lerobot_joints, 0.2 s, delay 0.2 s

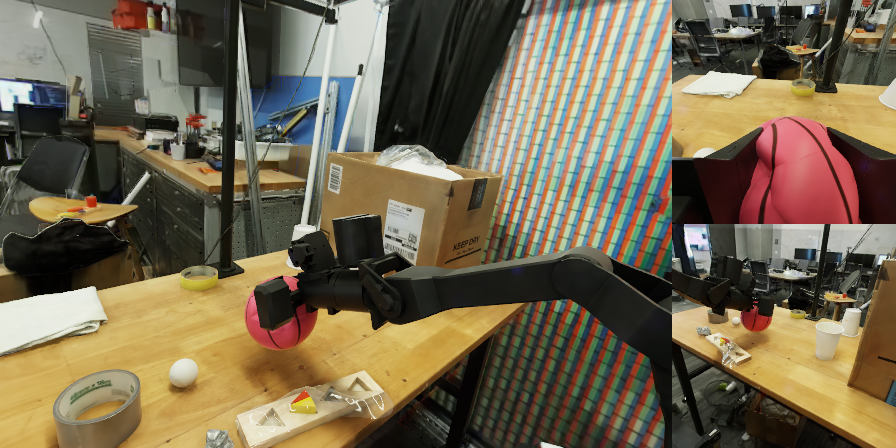R joints 4 104 74 10 -6 -2, 549 55 130, 93 17 -34, 17 -98 0, 52. Camera 109 368 412, 68 -67 -29, -67 -73 11
{"j1.pos": 4.0, "j2.pos": 104.3, "j3.pos": 74.0, "j4.pos": 10.1, "j5.pos": -5.6, "j6.pos": -2.0, "grip.pos": 61}

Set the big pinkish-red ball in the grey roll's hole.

{"j1.pos": 3.8, "j2.pos": 104.3, "j3.pos": 75.0, "j4.pos": 9.0, "j5.pos": -8.2, "j6.pos": -3.0, "grip.pos": 49}
